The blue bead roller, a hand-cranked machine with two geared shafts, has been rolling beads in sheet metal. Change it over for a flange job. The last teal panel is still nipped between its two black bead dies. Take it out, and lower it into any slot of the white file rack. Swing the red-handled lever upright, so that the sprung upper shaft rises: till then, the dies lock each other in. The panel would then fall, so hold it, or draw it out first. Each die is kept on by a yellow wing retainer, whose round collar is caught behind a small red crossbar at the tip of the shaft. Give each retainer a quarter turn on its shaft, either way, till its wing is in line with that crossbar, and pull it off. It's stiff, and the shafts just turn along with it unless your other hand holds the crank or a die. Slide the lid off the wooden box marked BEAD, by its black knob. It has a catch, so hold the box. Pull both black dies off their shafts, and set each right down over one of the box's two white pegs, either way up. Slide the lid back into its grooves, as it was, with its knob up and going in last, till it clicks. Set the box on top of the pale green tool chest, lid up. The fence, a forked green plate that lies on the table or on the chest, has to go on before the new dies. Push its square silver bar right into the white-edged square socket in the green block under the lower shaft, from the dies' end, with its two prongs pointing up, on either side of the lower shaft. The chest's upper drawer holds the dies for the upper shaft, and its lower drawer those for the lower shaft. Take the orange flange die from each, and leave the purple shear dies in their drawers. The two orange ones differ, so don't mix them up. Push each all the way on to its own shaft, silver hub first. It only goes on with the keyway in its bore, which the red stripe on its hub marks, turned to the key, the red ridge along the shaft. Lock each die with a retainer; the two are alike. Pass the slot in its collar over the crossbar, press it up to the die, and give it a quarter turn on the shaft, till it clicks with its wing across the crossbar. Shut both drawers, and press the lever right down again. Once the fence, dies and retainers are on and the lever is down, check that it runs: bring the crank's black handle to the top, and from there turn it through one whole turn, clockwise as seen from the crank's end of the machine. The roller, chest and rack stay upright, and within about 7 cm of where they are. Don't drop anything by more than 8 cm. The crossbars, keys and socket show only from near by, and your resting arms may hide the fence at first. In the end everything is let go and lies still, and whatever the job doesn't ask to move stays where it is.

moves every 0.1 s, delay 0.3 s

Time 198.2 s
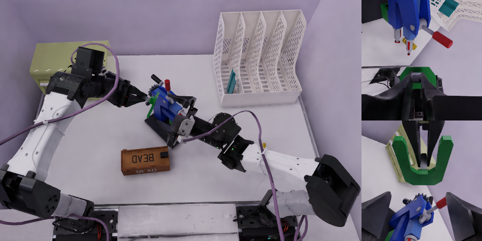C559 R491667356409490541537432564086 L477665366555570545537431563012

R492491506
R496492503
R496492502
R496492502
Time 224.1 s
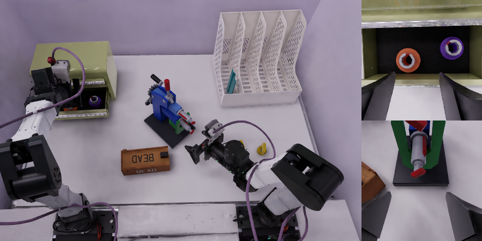C559 R519717356431518570572501570086 L402705391491568573600504508066

L502506494498499496500
L502504495498500497500
L502502497
hold
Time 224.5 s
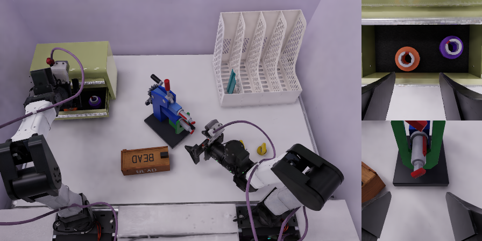C559 R519717356431518570572501570086 L402706390492569572600502510066

hold
hold
hold
hold
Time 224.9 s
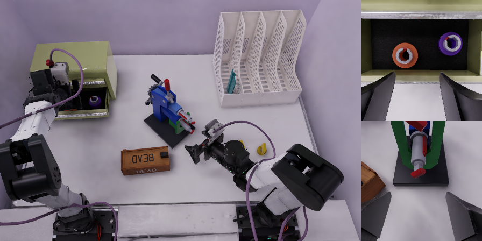C559 R519717356431518570572501570086 L403707389494570571600499510066

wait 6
L493505507
L486511512501500501500
L479516518
L475517523502500502500
L480508522503501503500
L486497521505502504500
L491489518506503504500
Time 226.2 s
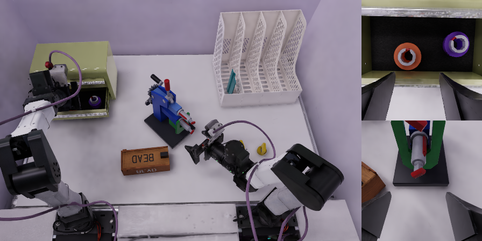C559 R519717356431518570572501570086 L400712390494573569599498512066

L493487515506502503500
L494490513505502503500
L494492511504502503500
L495492511504502502500
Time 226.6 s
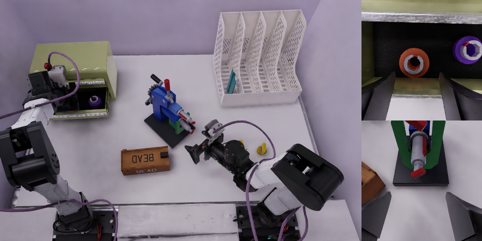C559 R519717356431518570572501570086 L397715392493573568599499512066

L495493510503501502500
L497496506
L499499503
hold
